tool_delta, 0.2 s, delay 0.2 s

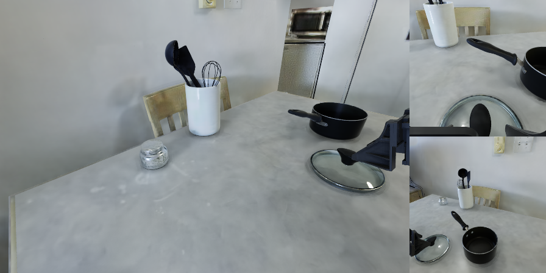R 375 283 392, -52 32 79, 83 1 55, 74. Camera 360, -2 50 87, 100 4 0

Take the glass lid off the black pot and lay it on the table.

R546498443501502500500
